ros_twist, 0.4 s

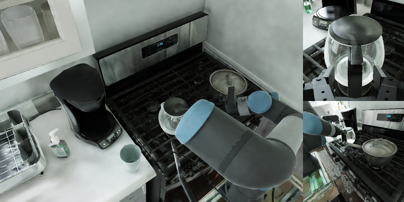R 328 -47 181, 66 56 -50, 64 -77 -1, 52. Camera -59 516 991, 53 -38 -75, -58 -81 0

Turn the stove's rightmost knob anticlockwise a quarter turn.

twist: {linear: {x: -0.016, y: -0.013, z: 0.011}, angular: {x: 0.00, y: 0.00, z: 0.00}}
gripper: {position: 0.052}
